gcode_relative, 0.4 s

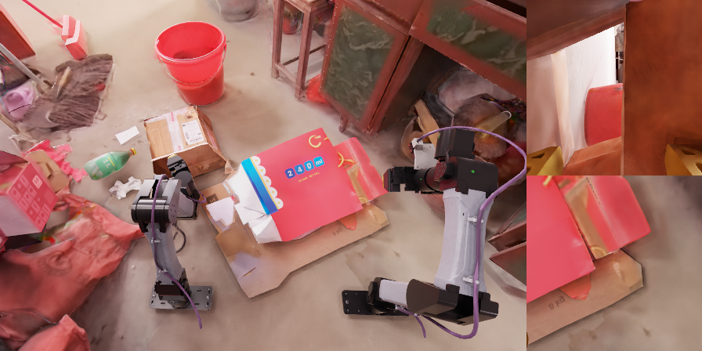R 274 -354 318, 47 0 -88, 0 -100 0, 93. L 469 401 112, 85 53 -5, 4 3 100, 51. Camera -115 21 966, 53 3 -85, 3 -100 -2

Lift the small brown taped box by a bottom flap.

T2 G91 G1 X1.0 Y0.3 Z-0.4 A0.0 B-0.1 C0.1 S50.5
